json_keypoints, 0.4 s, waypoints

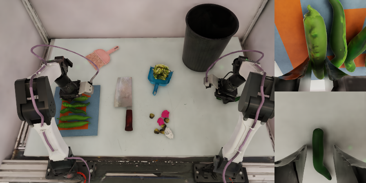R 358 -394 16, 3 25 -97, 99 -15 -1, 46. L 339 357 30, -2 -19 -98, -100 1 1, 18. Camera -174 6 968, 51 3 -86, 2 -100 -2
{"right": {"points": [354.1, -424.4, 131.8, 325.5, -389.3, 15.9, 390.2, -399.3, 15.5]}, "left": {"points": [341.1, 380.1, 147.9, 320.3, 356.9, 30.5, 358.2, 356.5, 30.0]}}

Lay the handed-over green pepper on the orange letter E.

{"right": {"points": [354.0, -424.3, 131.8, 325.4, -389.2, 15.9, 390.3, -399.3, 15.5]}, "left": {"points": [342.0, 380.1, 145.5, 328.1, 356.9, 28.0, 352.0, 356.7, 27.6]}}
